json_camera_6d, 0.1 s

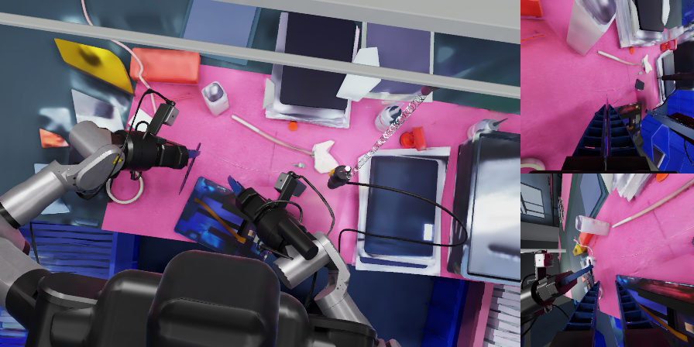R -61 24 1304, -52 -54 66, 50 43 75, 28. L -159 -48 1336, 63 0 78, 76 23 -61, 4. Camera 1417, 0 -14 -99
{"right": {"position": [-0.061, 0.024, 1.304], "rotation": [0.691, -0.721, -0.049, 0.503, 0.430, 0.750], "gripper": 0.028}, "left": {"position": [-0.159, -0.048, 1.336], "rotation": [0.176, -0.974, -0.141, 0.756, 0.225, -0.614], "gripper": 0.004}}

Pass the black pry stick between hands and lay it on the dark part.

{"right": {"position": [-0.055, 0.018, 1.308], "rotation": [0.682, -0.726, -0.086, 0.539, 0.419, 0.731], "gripper": 0.028}, "left": {"position": [-0.177, -0.051, 1.338], "rotation": [0.163, -0.976, -0.146, 0.766, 0.219, -0.605], "gripper": 0.000}}
